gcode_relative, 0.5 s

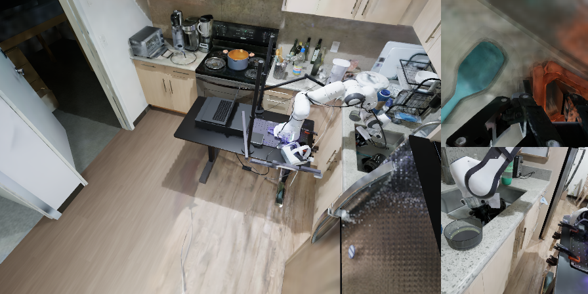R 553 105 -134, -29 -14 -95, -53 85 3, 30. Camera -202 -1420 1326, -19 61 -77, 95 30 0

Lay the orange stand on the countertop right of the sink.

G91 G1 X0.1 Y-0.2 Z-0.1 A0.0 B0.1 C0.1 S0.4
